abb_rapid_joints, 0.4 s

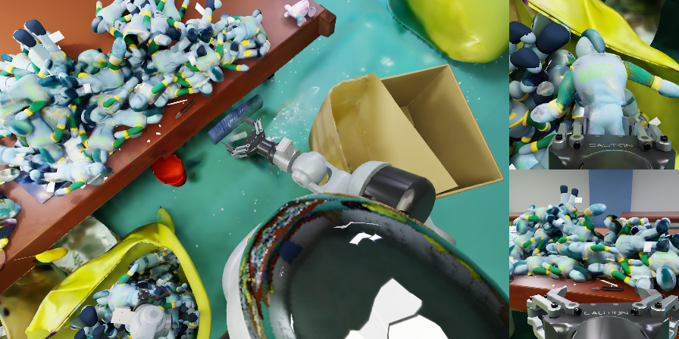R joints -96 77 32 128 11 -13 -4, 422 -196 434, 95 16 -25, 16 -99 -1, 101. L joints 57 -23 30 -96 -104 -12 -41, 295 449 114, 40 26 -88, 54 -84 0, 51. Camera 99 20 1233, 20 -21 -96, -71 -70 0
T_ROB_R: MoveAbsJ [-96.3,76.7,32.2,128.3,11.3,-13.4,-4.0], vmax, fine, tool0;
T_ROB_R: g_MoveTo 101.0;
T_ROB_L: MoveAbsJ [57.5,-23.0,30.4,-96.1,-104.1,-12.3,-40.7], vmax, fine, tool0;
T_ROB_L: g_MoveTo 50.6;

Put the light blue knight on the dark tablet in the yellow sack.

T_ROB_L: MoveAbsJ [57.3,-22.9,30.4,-96.0,-104.0,-12.3,-40.6], vmax, fine, tool0;
T_ROB_L: g_MoveTo 34.2;
